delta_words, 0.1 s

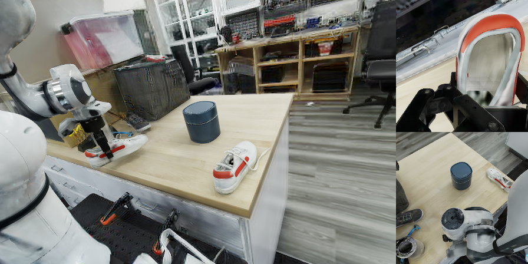R -448 362 649, 1 100 -2, -55 3 84, 70. Camera 431, -10 47 88, 98 21 0

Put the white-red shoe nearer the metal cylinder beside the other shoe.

R right 35 up 9 near 11 tipaway 1 ccw 6 tipleft 1 close 40
